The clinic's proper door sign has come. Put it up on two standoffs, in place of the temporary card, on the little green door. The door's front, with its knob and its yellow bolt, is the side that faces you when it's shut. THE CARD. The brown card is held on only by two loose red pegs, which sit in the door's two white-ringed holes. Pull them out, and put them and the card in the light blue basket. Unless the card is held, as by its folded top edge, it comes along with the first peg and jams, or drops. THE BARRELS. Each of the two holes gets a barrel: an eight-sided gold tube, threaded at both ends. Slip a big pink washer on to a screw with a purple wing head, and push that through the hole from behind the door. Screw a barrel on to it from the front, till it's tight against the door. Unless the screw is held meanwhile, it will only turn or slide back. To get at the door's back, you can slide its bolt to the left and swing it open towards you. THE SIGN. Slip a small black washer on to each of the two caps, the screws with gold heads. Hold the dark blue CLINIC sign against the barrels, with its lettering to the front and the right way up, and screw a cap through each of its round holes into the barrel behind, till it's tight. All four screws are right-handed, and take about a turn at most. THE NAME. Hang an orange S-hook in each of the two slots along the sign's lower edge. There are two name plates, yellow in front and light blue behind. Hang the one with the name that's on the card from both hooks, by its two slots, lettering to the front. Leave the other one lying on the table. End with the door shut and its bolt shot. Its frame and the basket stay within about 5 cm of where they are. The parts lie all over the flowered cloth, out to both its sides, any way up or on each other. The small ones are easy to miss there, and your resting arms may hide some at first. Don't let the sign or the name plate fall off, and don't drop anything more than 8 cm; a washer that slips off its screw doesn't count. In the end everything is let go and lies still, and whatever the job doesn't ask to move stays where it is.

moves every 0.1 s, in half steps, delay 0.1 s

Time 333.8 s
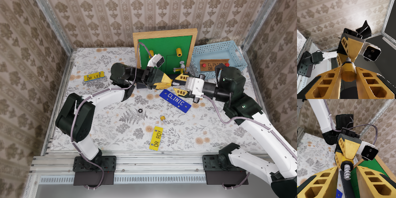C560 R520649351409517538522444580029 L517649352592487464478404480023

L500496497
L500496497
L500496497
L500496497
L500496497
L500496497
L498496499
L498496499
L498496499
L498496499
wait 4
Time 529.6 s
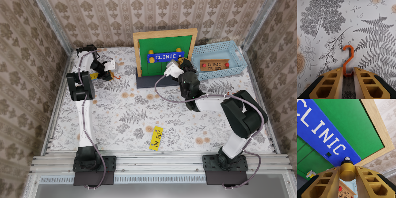C560 R534683409494502600560420505023 L438737424552585506508502400017

R497496518507502423490 L494502498
R497496518508502402490 L494502498
R495498516510502390490 L494502498
R495498516510502383490 L496502499
R495500516510502380490 L494502498
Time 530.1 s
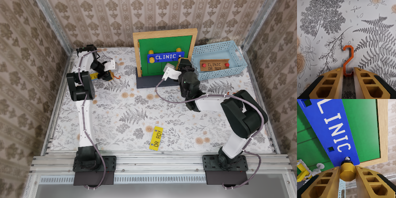C560 R534683409494501600528404503024 L438737424552585506508502400017

R495500516511502378490 L494502498
R495500516507502410490 L494502498
R495500516506502442490 L494502498
R495500516504500468490 L494502498
R497500518503500482490 L494502498
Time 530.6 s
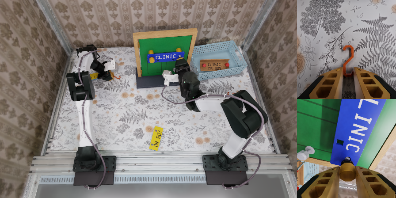C560 R535682409494500600469405498023 L438737424552585506508502400017

R495500516503500490490 L494502498
R495500516503500492490 L494502498
R496500515 L496502499
R497500510 L494502498
R498500506 L494502498
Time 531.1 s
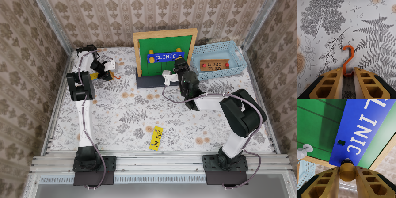C560 R535682411494500600462407498023 L438737424552585506508502400017

L494502498
L496502499
L494502498
L494502498
R500500500496500532490 L494502498
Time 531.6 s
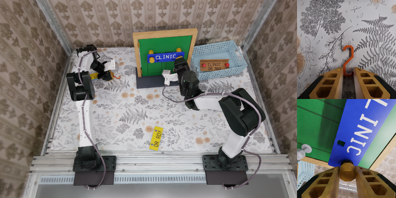C560 R534682411494499600462407497023 L438737424552585506508502400017

R500500500495498561490 L494502498
R500500500493498587490 L494502498
R499498502492498601490 L494502498
R499498502492498608490 L494502498
R499496502491498613490 L494502498
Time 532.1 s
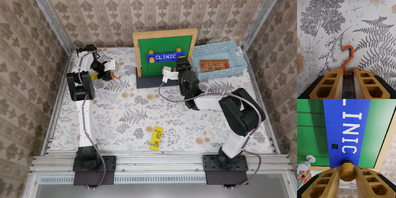C560 R534682411495500600498400499023 L438737424552585506508502400017

R499496502491496613490 L494502498
R499496502492496614490 L494502498
R500494503491496616490 L494502498
R500494503491498616490 L494502498
R500494503491498616490 L494502498
